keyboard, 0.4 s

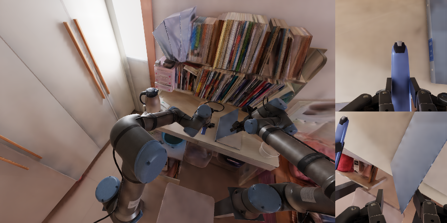R 462 754 491, -39 92 6, 92 39 6, 44. L 281 804 562, 26 92 30, 91 -13 -39, 27. Camera 941, 0 75 67, 100 0 0

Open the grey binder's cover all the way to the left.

R> a73 r12 w51 k3 e1 l20 x2 L> a102 r33 w39 i1 e5 j2 x27
